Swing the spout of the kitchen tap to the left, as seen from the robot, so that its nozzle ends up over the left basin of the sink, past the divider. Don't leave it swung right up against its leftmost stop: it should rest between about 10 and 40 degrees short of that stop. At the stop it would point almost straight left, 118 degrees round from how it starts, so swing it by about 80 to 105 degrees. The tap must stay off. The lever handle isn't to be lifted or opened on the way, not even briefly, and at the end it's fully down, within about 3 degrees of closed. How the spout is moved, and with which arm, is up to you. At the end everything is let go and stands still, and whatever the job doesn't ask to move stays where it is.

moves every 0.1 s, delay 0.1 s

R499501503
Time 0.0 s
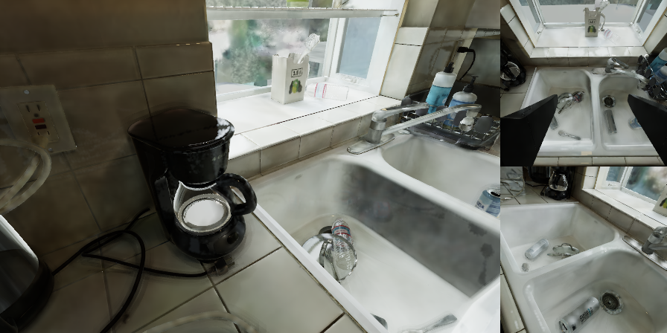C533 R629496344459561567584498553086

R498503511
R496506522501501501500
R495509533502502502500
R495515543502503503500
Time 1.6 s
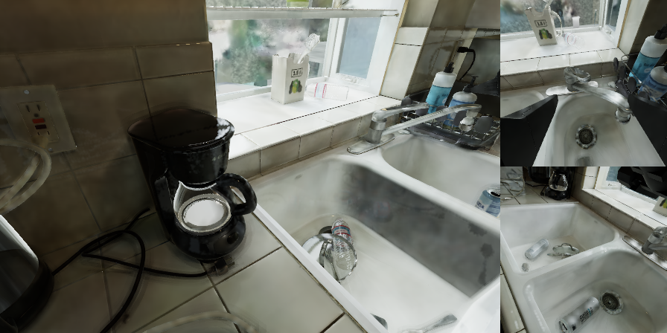C533 R652545411465545582592502539086

R531537514503503500500
R526530510503502500500
R519522506
R512513503502501501500
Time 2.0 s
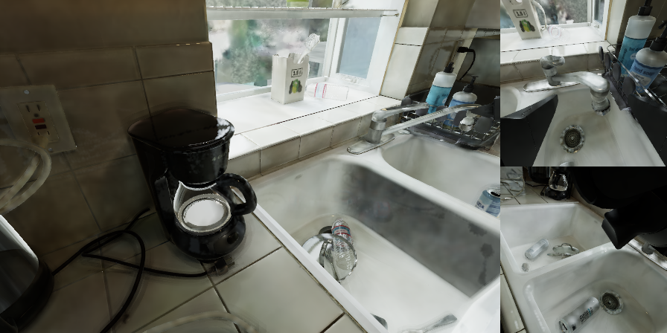C533 R664560416468542585593500536086

R504504501
hold
hold
hold
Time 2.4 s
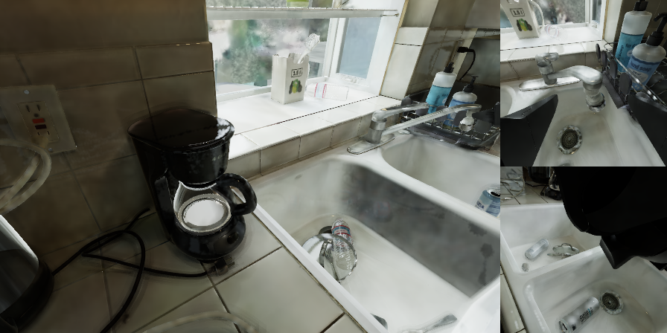C533 R666562416468540586594500535086

hold
R499501503500500500495
R499503506500500500495
R498504509500500500492
R498505510500500500492
R497505511500500500495
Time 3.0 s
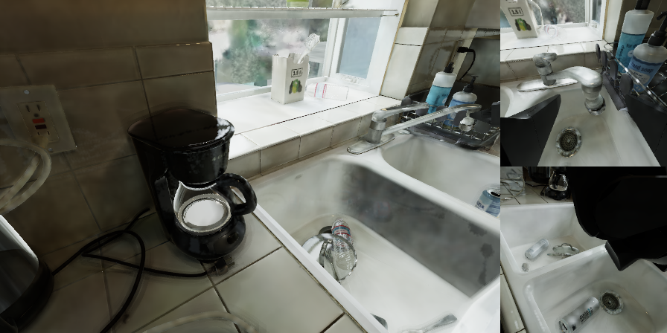C533 R665563419468540586594500535073

R497506511500500500492
R497505511500501500492
R497505510500501500492
R496504510500500500492
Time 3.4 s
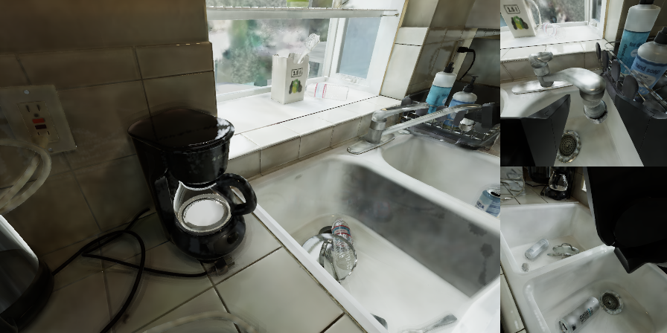C533 R664565423468540586594500535059

R496504509500500500492
R498503507500500500492
R498502506500500500492
R498502502499500500492
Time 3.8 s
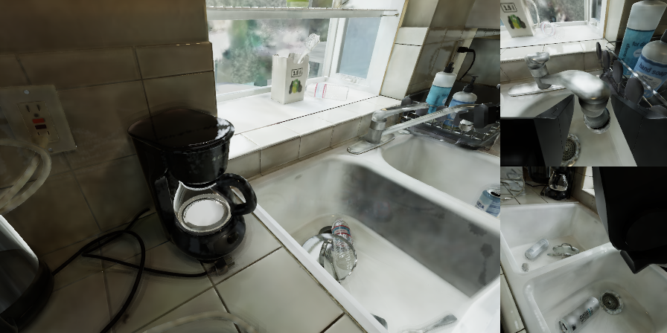C533 R663567426468540586594500535038

R498500499
R497501495500500500492
R495500493
R493499491
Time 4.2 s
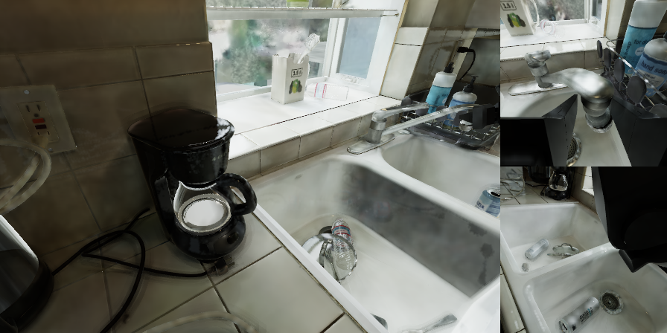C533 R662567426469541586594500534036

R492499490
R491500489
R490500488
R489500488
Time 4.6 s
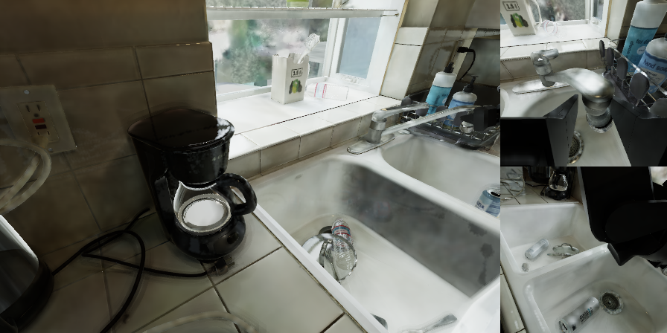C533 R660567422469540586594499534035

R489501488
R489501488
R488501488
R488500488
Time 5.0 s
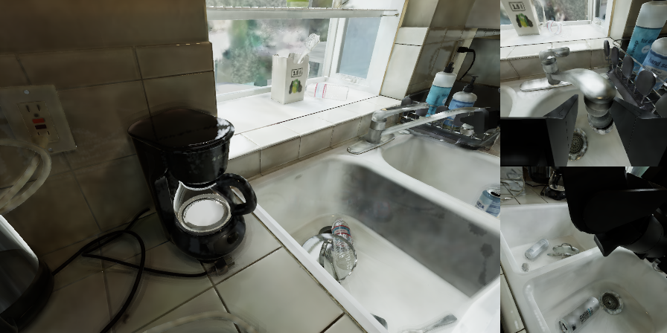C533 R656566417470540586594499534035

R488501488
R488502488
R488501489
R488501489
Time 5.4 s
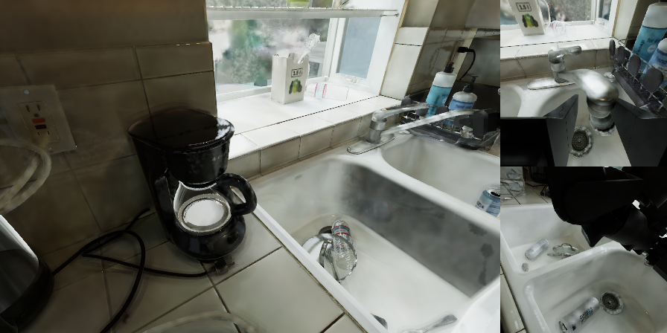C533 R652566413470540587594499534035

R487501489
R486502489
R486501490
R485500490
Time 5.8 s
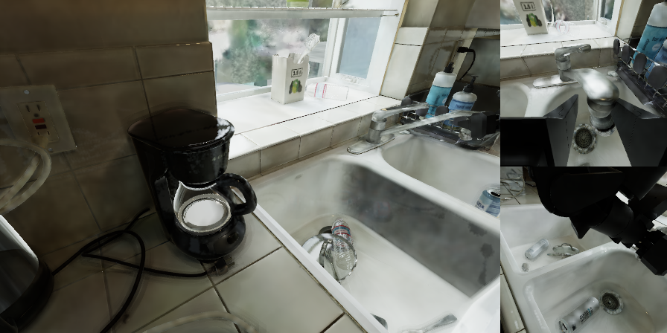C533 R648566409470540587594499533035

R485500490
R485501490
R485501491500500500500
R484501491
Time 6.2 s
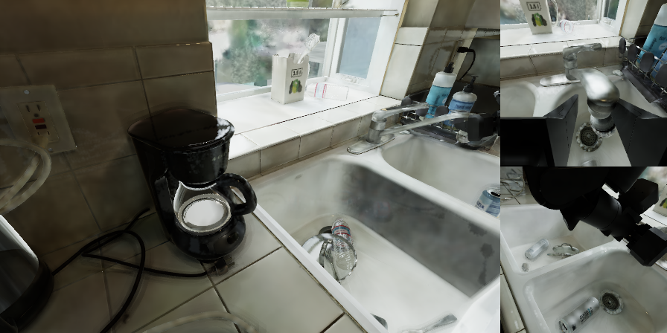C533 R643566406470540587594499533035

R485501492
R486501492
R486501493
R485501493
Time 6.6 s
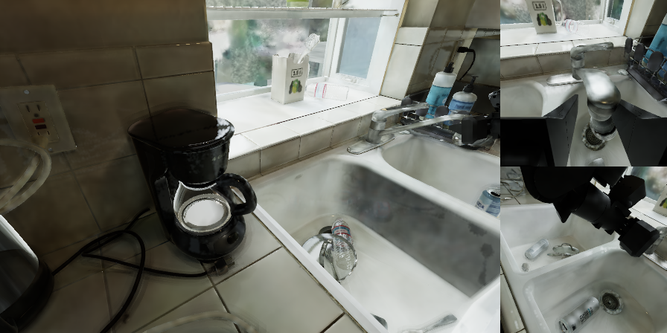C533 R638566403470540587594498533035

R486500493
R485500493
R485501494
R485501494
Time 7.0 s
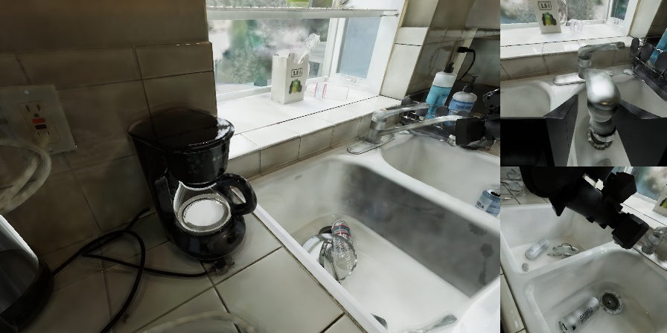C533 R632566400470540587594498533035

R486500495
R485501495
R484500496
R484500496
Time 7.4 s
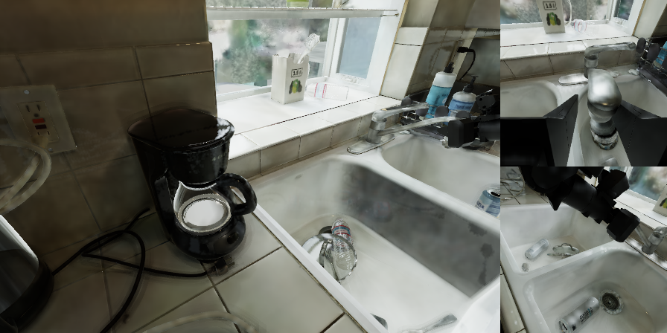C533 R627566398470540587594498533035

R485500496
R485500497
R484500498500501500500
R484501498
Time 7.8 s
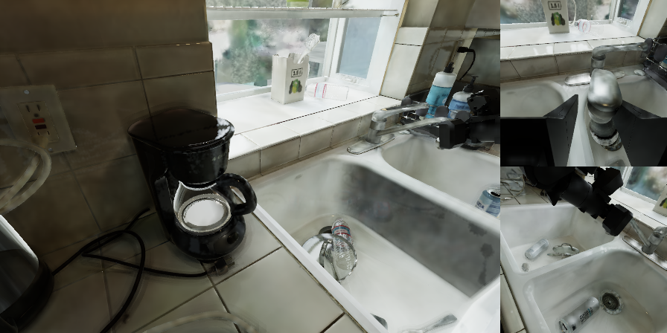C533 R621566397470540587594498533035

R484501498
R485500498
R484500499
R484500499
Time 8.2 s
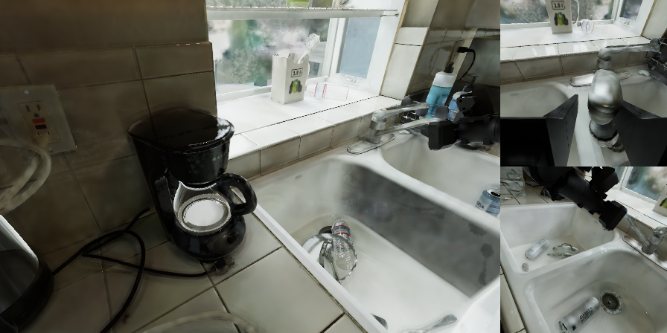C533 R615566397471540587595498532035

R485500500
R485501500
R485500500
R484500500
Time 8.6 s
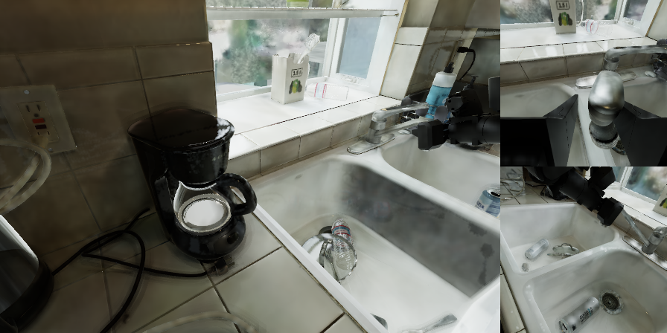C533 R609566397471540587595497532035

R485500501
R485500502
R485500502
R485501502
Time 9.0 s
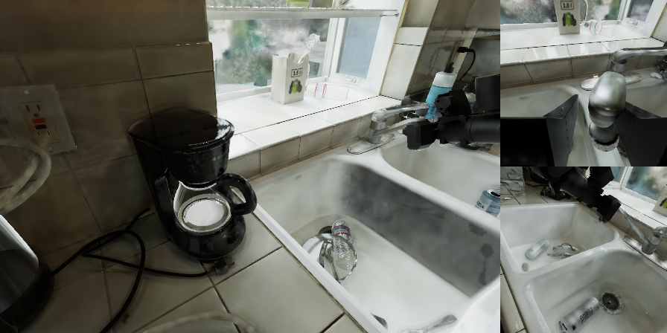C533 R603566397471540587595497532035

R484500502
R485501503
R485501503
R484500503
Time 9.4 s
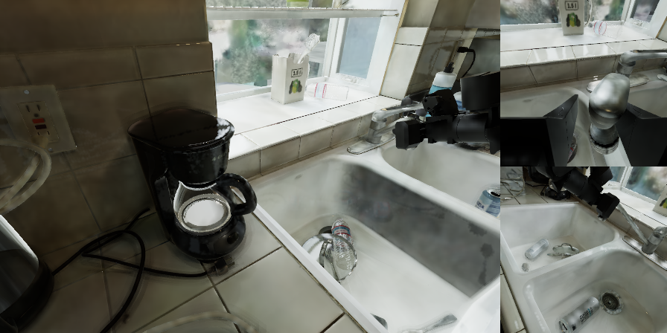C533 R597566398471540587595497532035

R485501503
R486501504
R488501504
R489501504
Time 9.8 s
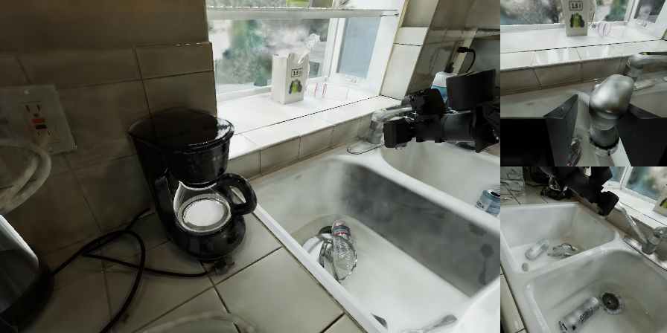C533 R592567400471540587595497533035

R489501503
R490501503
R493502502
R494502502
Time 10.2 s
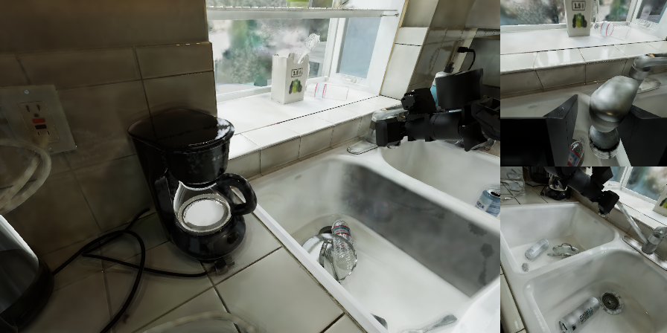C533 R588567401471540587595497533035

R493501502
R494501503
R495501503
R495501502
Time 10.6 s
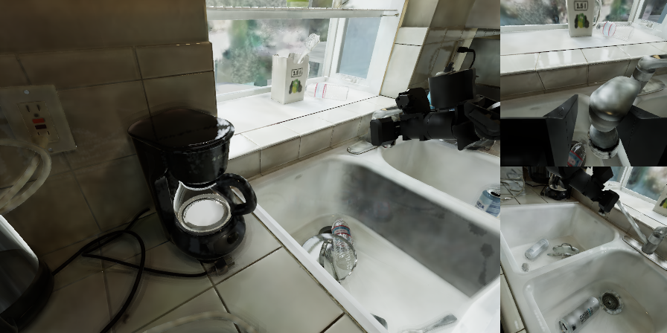C533 R586567402471540587594497533035

R495501502
R496502502
R497502502
R496501502500501500500
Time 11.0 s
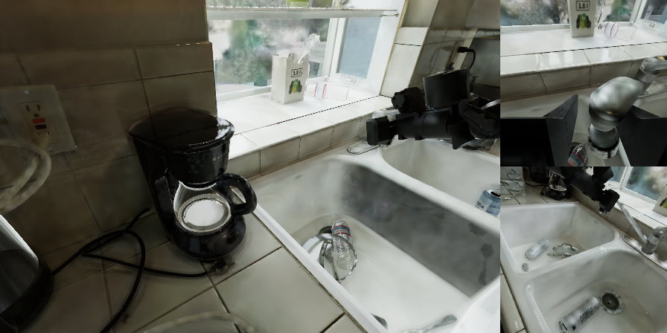C533 R584567403471540587594497533035

R496501502
R496502502
R497502502
R497502501
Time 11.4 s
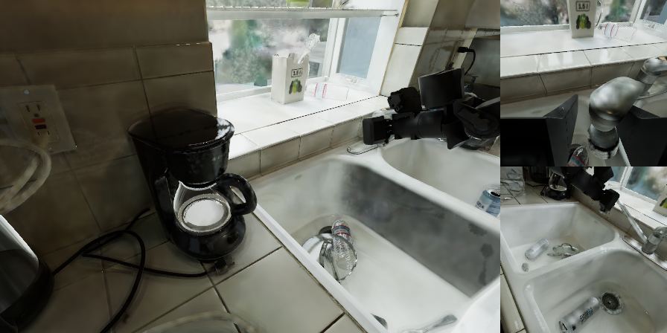C533 R582567404472540587595497532035

R497502501
R496502502
R497502502
R499502501
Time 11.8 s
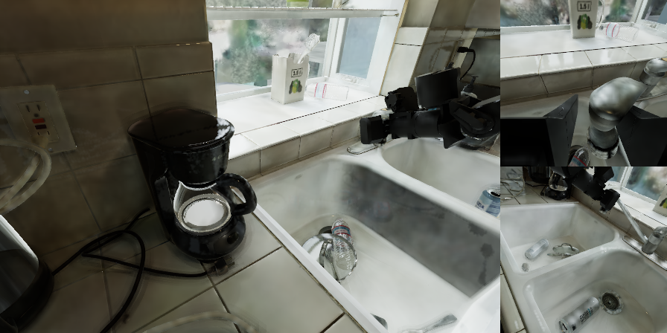C533 R581567405471540587595497532035

R500502500
hold
hold
R500502500
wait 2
R502501498500500500535
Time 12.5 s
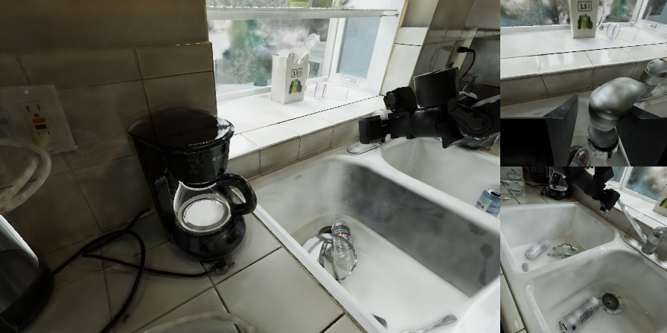C533 R580567405471540587595497532035

R503500496499500500535
R506499492500500500522
R507495491
R507493489
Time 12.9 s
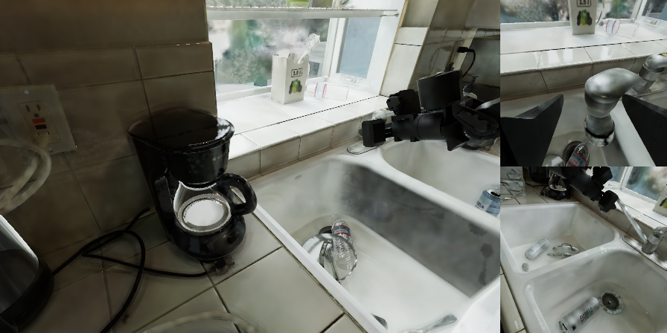C533 R582568402472541587595497532071

R508494489
R507493489
R508492490
R504494494
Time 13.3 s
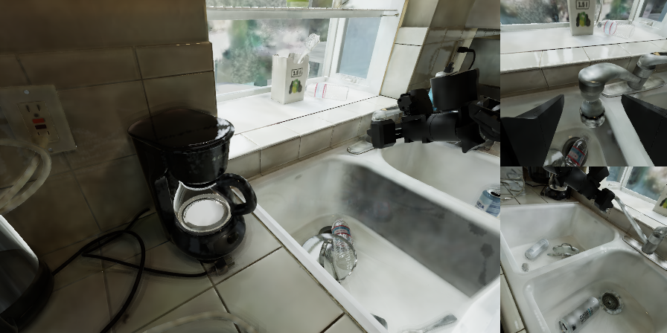C533 R586566398471541587595497532070

R504492494
R506490492
R507489491
R506487492
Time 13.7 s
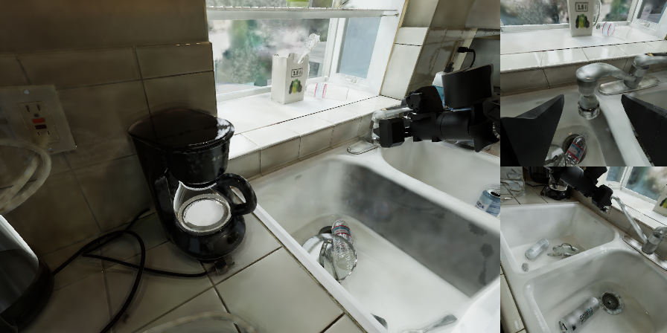C533 R588564395471541587595497533070

R505486493
R505486493
R504485495
R503486496
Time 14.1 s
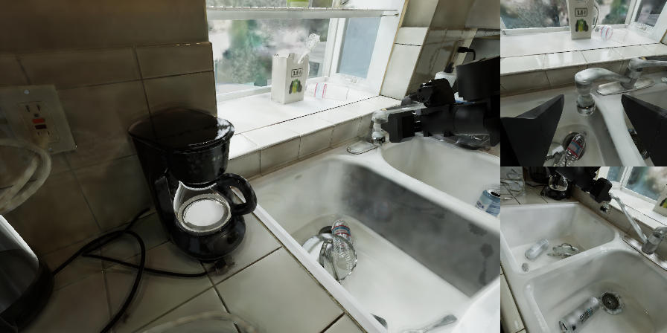C533 R590559392471541587594497533070

R501488497
R501491499
R500493500
R500496500
